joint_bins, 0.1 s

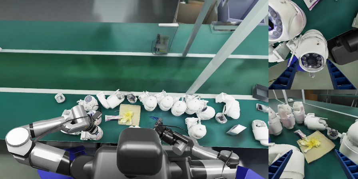R joints -9 -76 59 -123 -63 -15 -113, 287 -91 148, 53 78 -34, 82 -57 -2, 100. L joints -95 99 -98 -142 -89 -68 -124, 207 283 198, -3 3 -100, -47 -88 -1, 64. Camera 40 -16 1243, 42 2 -91, 4 -100 0

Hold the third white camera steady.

128 128 128 128 128 128 128 255 128 128 128 128 128 128 128 58
